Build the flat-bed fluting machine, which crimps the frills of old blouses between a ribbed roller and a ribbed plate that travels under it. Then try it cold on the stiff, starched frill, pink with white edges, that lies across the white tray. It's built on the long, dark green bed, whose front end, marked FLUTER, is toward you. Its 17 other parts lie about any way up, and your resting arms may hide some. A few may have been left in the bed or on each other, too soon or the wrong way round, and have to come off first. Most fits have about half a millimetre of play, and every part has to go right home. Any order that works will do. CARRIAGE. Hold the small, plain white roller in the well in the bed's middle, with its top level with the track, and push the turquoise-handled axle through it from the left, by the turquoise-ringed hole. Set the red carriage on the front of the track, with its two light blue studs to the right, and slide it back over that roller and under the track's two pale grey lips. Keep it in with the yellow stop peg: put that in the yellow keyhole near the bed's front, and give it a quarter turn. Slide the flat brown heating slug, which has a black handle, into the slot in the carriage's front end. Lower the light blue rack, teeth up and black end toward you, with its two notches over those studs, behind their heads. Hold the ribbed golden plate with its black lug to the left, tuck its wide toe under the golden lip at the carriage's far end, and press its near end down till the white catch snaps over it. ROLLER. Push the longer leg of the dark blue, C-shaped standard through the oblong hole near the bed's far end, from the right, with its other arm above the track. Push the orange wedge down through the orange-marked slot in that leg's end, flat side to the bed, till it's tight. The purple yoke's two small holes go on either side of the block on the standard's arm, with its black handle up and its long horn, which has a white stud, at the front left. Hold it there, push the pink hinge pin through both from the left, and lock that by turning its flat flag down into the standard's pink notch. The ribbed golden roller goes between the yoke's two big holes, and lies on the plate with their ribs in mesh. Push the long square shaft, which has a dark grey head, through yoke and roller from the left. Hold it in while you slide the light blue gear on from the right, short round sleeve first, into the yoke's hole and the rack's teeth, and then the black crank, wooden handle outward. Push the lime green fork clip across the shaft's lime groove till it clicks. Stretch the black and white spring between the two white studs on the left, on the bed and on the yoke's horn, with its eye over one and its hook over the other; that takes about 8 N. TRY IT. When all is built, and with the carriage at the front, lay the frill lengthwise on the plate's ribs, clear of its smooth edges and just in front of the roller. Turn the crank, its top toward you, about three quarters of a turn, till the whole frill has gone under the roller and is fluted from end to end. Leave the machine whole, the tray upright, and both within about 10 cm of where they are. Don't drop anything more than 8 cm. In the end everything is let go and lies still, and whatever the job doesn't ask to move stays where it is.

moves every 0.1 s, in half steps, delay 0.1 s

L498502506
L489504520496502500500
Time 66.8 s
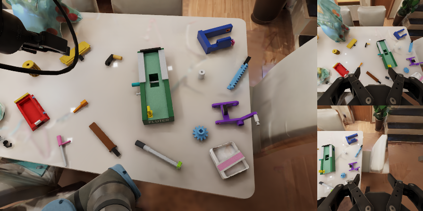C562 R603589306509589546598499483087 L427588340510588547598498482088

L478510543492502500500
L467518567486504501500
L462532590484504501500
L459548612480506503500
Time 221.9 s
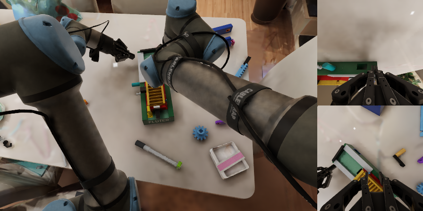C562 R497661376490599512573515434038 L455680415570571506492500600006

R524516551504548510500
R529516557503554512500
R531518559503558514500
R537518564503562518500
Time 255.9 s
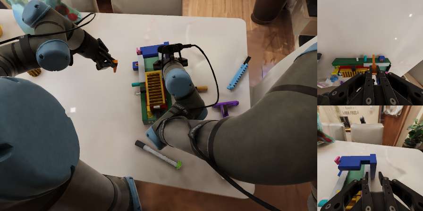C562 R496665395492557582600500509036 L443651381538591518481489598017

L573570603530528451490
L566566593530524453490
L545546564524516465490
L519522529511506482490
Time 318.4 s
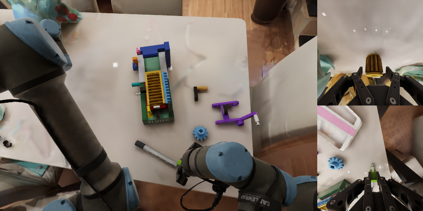C562 R502673284473595516451501413020 L328678409429570501498500400076

L484516501
L490510502
L496504500
L500500500500500500460
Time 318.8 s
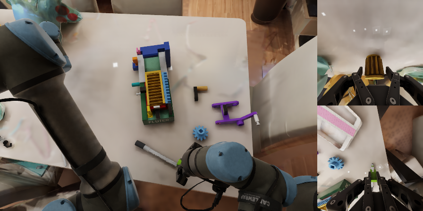C562 R502673284473595516451501413020 L326680409429570501498500400076

L500500500500500500460
L500500500500500500460
L500500500500500500460
L500500500500500500460
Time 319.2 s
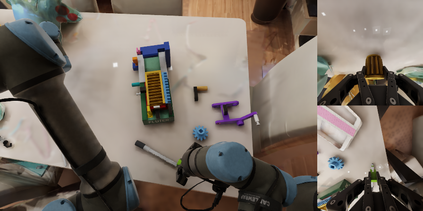C562 R502673284473595516451501413020 L326680409429570501498500400057

L500500500500500500460
L500500500500500500460
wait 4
L500488500
L500476500
L500464500
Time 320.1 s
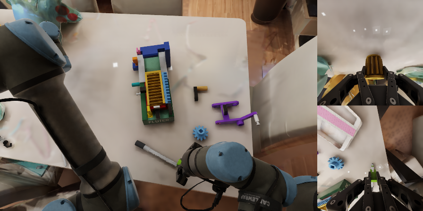C562 R502673284473595516451501413020 L326679409429570501498500400057

L500462502
L500462502
L500464502
L500474502
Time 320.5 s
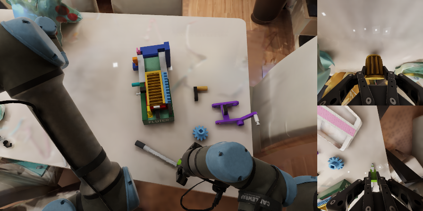C562 R502673284473595516451501413020 L326675408429570501498500400057

L498486502
L500494502
L500494502
L500496500
L500496500
hold
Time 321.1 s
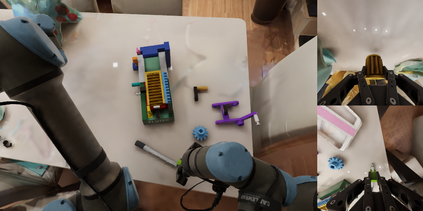C562 R502673284473595516451501413020 L326672409429570501498500400057

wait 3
R500500504
R499500512498502496490
R497500524498504492490
R496500536497506484490
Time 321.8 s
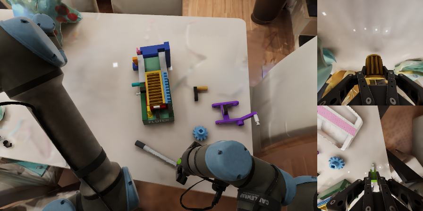C562 R502673285474595516451501413020 L326671409429570501498500400057

R498500548497508480490
R499498560495510476490
R503500570493512474490
R506500580491512470490
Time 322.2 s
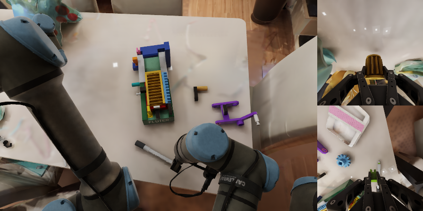C562 R502673292485598514447505415020 L326671409429570501498500400057

R514500589490512465490
R522498595488512463490
R532498600484514461490
R539500604482514461490
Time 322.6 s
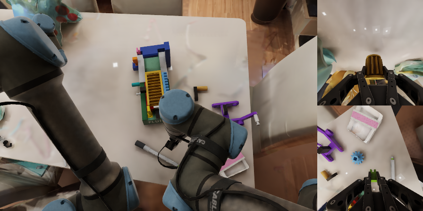C562 R503672308506599509443511419020 L326671409429570501498500400057

R549500606478516461490
R559500607476514461490
R569498603474514461490
R580498598472512463490
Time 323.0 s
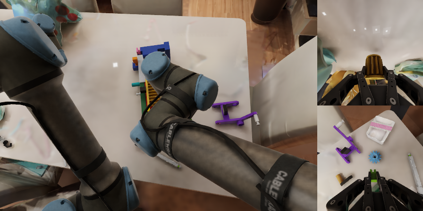C562 R511672327530595494438515423020 L326671409429570501498500400057

R588498594470514465490
R596498588467514467490
R601498581467514469490
R605496573465512472490
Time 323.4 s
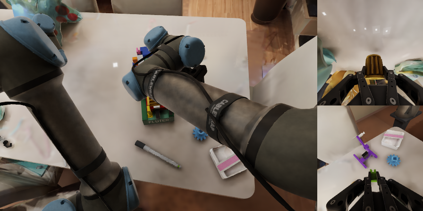C562 R526671344549583474435515425020 L326671409429570501498500400057

R603496565465512474490
R604496557465510478490
R600496547467510480490
R598496538469510483490
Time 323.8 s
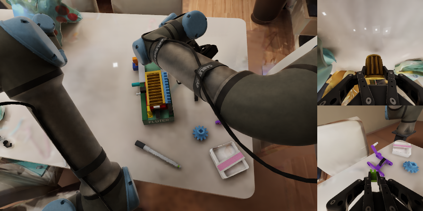C562 R547669357559565452432509428020 L326671409429570501498500400057

R591496530471510485490
R581498524474508489490
R569498519478506491490
R557498515482504493490
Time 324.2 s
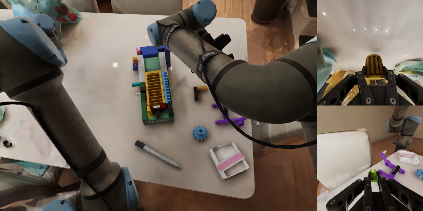C562 R563668362561550439428503431020 L326671409429570501498500400057

R544500510486504495490
R526500503490502498490
R512502501
R504502500
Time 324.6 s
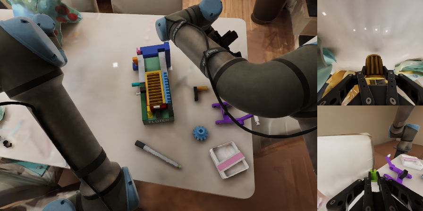C562 R569668364561543434427499432020 L326671409429570501498500400057

hold
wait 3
R500528500
R498580498
R498602496
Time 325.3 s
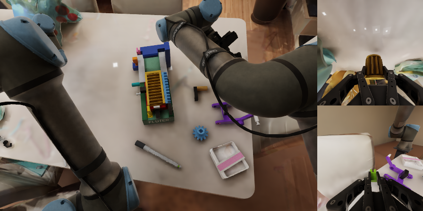C562 R570670364561543434427499432020 L326671409429570501498500400057

R500568496
R498520498
hold
hold
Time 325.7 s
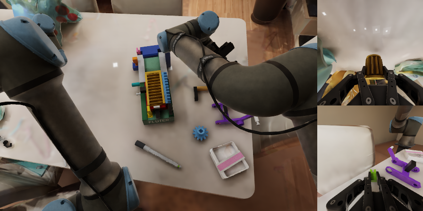C562 R570681364561543434427499432020 L326671409429570501498500400057

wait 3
R500504500
R500506500
R500508500
R500508498
R500508498500500498490
R500508500
R500506500
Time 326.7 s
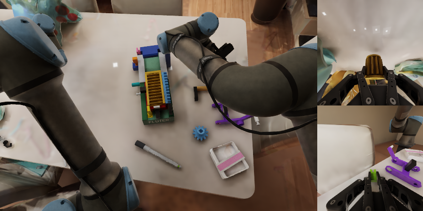C562 R570682363562542434427500432020 L326671409429570501498500400057

R502506502
R502506500498500500490
R502508502
R500506500
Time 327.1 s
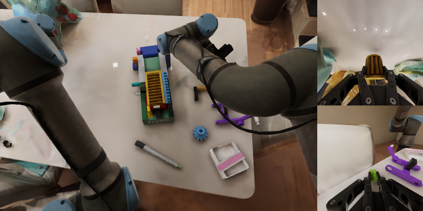C562 R570683363562542433427500432020 L326671409429570501498500400057

R500506502
R500506500
R502508500498500498490
R502506500
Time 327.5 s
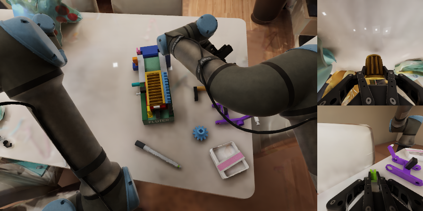C562 R569684363562542433427499432020 L326671409429570501498500400057

R502504500
hold
hold
hold
R500502502500500500516
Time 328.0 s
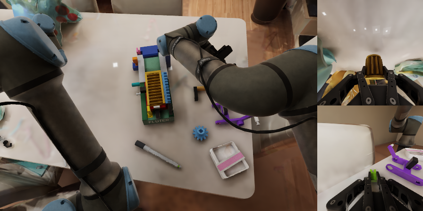C562 R570685363562540433427499432020 L326671409429570501498500400057

R500500502500500500516
R500500502500500500516
R500500500500500500506
R496496506
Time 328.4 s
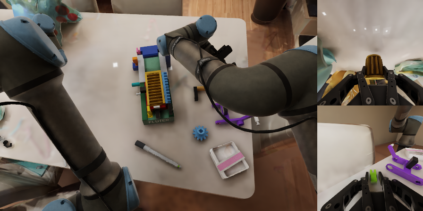C562 R570685364562540433427499432035 L326671409429570501498500400057

R492494510
R487492511
R488494509
R488494509
